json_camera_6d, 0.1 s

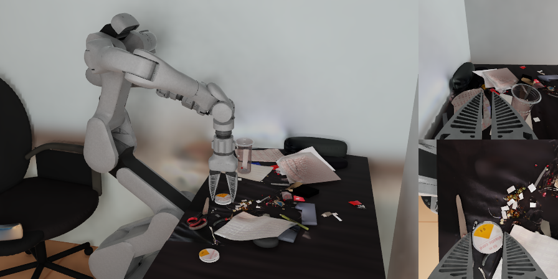R 51 210 1740, 0 94 34, 98 7 -20, 63. L 100 -95 2164, 90 44 -5, -21 34 -92, 17. Camera 860, 0 -94 -34
{"right": {"position": [0.051, 0.210, 1.740], "rotation": [0.209, -0.337, 0.918, 0.978, 0.068, -0.197], "gripper": 0.063}, "left": {"position": [0.100, -0.095, 2.164], "rotation": [0.387, -0.832, -0.397, -0.215, 0.338, -0.916], "gripper": 0.017}}

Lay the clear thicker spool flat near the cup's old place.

{"right": {"position": [0.059, 0.204, 1.777], "rotation": [0.233, -0.336, 0.913, 0.972, 0.083, -0.218], "gripper": 0.060}, "left": {"position": [0.100, -0.095, 2.164], "rotation": [0.387, -0.832, -0.397, -0.215, 0.337, -0.916], "gripper": 0.018}}
